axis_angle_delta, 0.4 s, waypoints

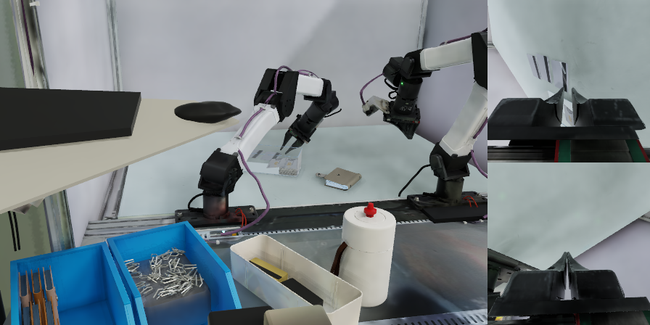R 240 -301 124, 38 -4 -92, 87 -33 37, 0. L 426 29 36, 51 37 -78, -37 -72 -59, 14. Camera -1033 393 534, 93 -14 -35, -15 -99 0

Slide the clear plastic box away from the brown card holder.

right position: 0.0 0.0 0.0
left position: -0.2 -0.3 0.5; rotation: -0.92 0.37 0.11 1.4; gripper: 1.4
